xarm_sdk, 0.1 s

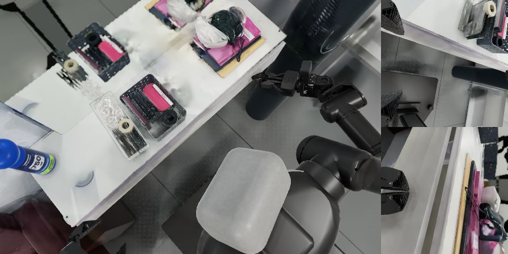R 332 -448 -83, 84 39 -38, 42 -91 0, 0. L 252 282 74, 11 -63 -77, -98 -18 1, 92. Camera 164 62 880, 20 -18 -96, -68 -73 0
right.set_servo_cartesian([332.5, -447.8, -82.9, -179.9, -67.9, 24.7])
right.set_gripper_position(0)
left.set_servo_cartesian([251.5, 282.3, 73.5, 179.3, -39.6, -79.4])
left.set_gripper_position(845)

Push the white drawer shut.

right.set_servo_cartesian([339.8, -447.3, -80.8, -180.7, -68.3, 25.5])
left.set_servo_cartesian([251.7, 282.5, 73.6, 179.3, -39.6, -79.5])
left.set_gripper_position(850)
